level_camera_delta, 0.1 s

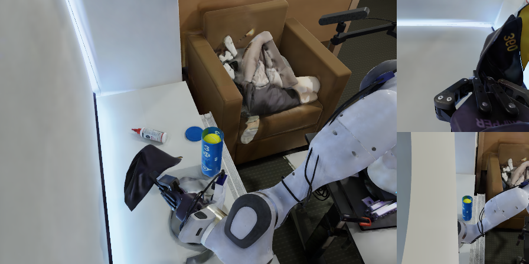R -114 694 448, -73 0 69, 0 100 0, 9. Camera 973, 0 75 66, 100 0 0

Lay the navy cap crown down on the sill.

R498500505500500499491
